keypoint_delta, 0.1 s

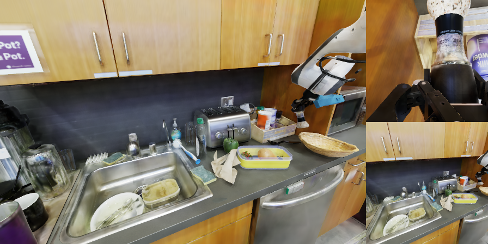R 687 280 871, 2 80 60, -99 12 -12, 54. Camera 485, -2 34 94, 100 6 0

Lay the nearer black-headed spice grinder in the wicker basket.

R512492488458528460539518464
